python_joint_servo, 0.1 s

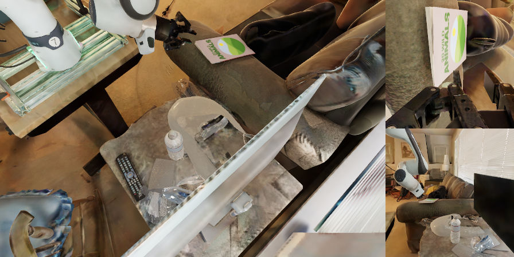R joints 29 12 8 -151 142 139 -82, 352 365 272, 32 78 -54, 15 52 84, 34. Camera 797 -120 814, -30 34 -89, 75 67 0
arm.servo_j([0.512, 0.204, 0.138, -2.637, 2.485, 2.421, -1.423])
arm.gripper.move(0.034)

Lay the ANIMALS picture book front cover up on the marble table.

arm.servo_j([0.481, 0.336, 0.098, -2.632, 2.487, 2.226, -1.521])
